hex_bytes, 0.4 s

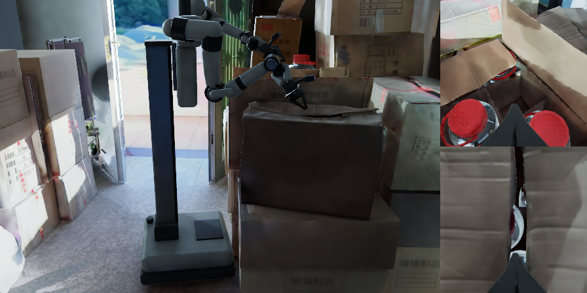R 366 413 1631, 61 78 -18, -28 -1 -96, 0. L 329 266 2048, 73 41 -55, -60 0 -80, 0. Base. Camera 1370, 0 34 94, 100 0 0

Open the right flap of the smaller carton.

7AA81F86E7F97FB816FFF800800800800800800FFF800800800
